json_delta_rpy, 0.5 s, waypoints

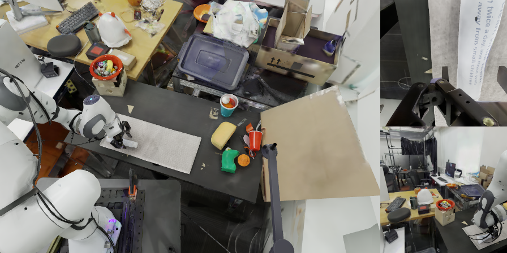R 430 -24 30, -14 -23 -96, 94 -32 -6, 63. Camera -101 -346 1213, 46 -1 -89, -2 -100 0

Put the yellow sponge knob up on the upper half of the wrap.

{"arm": {"position": {"x": 13.8, "y": -52.2, "z": 66.6}, "rotation": {"roll": 2.1, "pitch": -1.0, "yaw": 9.1}, "grip": 0.81}}
